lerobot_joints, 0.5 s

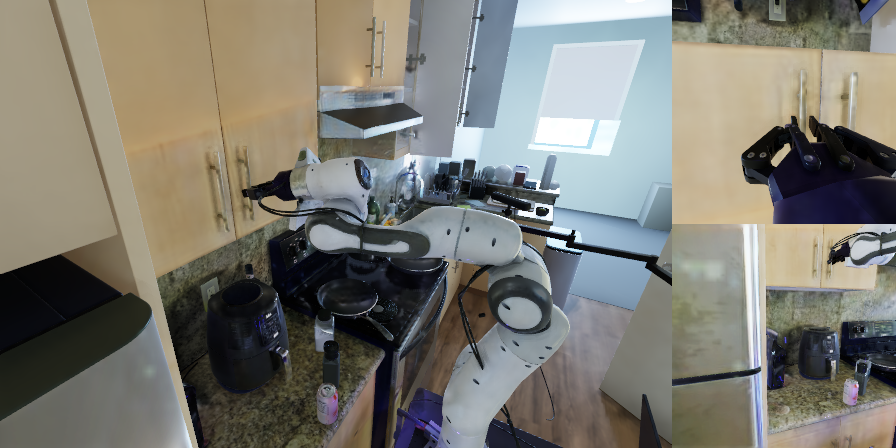R joints -4 -22 7 -110 -3 165 5, 629 52 722, 97 3 -26, -3 100 0, 27. Camera 24 671 986, 44 -80 -40, -88 -48 0
{"j1.pos": -3.9, "j2.pos": -21.6, "j3.pos": 7.3, "j4.pos": -110.2, "j5.pos": -3.4, "j6.pos": 164.6, "j7.pos": 4.7, "grip.pos": 30}

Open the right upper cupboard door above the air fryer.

{"j1.pos": -0.2, "j2.pos": -24.9, "j3.pos": 4.2, "j4.pos": -113.4, "j5.pos": -0.3, "j6.pos": 164.4, "j7.pos": 0.4, "grip.pos": 0}
